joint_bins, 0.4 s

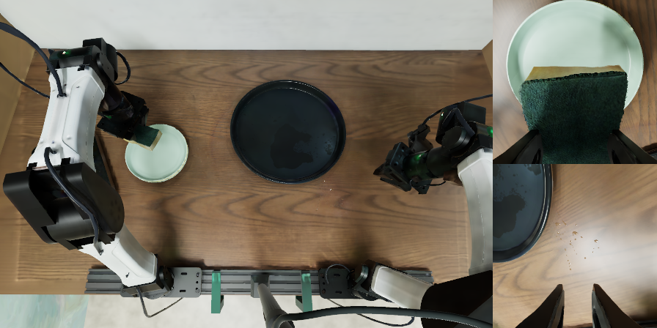R joints -20 82 68 -73 -18 14, 250 -283 173, 13 27 -96, -52 -80 -29, 19. L joints 10 112 101 -80 1 -57, 363 316 166, -1 -1 -100, 92 -39 0, 41. Camera 63 36 787, 32 0 -95, 1 -100 0

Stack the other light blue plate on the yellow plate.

108 137 137 120 127 107 55 128 128 128 128 128 128 86
